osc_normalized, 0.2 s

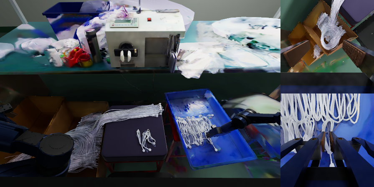R 456 -486 -255, 24 2 -97, 10 -99 0, 10. L 324 527 146, 30 0 -95, -64 -75 -20, 75. Base. Camera 21 1 651, 69 0 -73, 0 -100 0

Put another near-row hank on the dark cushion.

[-0.015, 0.018, 0.127, 0.012, 0.007, 0.010, 1.00, 0.000, 0.000, 0.000, 0.000, 0.000, 0.000, -0.99, 0.000, 0.000, 0.000]
